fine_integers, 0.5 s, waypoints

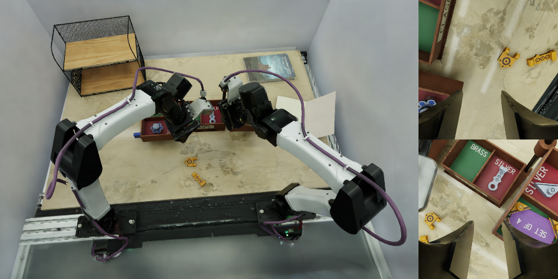R 293 -127 195, 68 43 -59, 53 -85 -1, 39. L 271 34 132, 7 -35 -93, -94 -34 5, 51. Camera -166 -35 902, 47 -3 -88, -8 -100 -1
29293,-12710,19511,-24930,-7157,-12595,3936,27142,3410,13220,23577,-16289,3838,5144

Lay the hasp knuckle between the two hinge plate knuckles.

18296,-7939,15482,-23762,-7713,-13485,3978,30955,5430,15057,26914,-10557,4446,5162
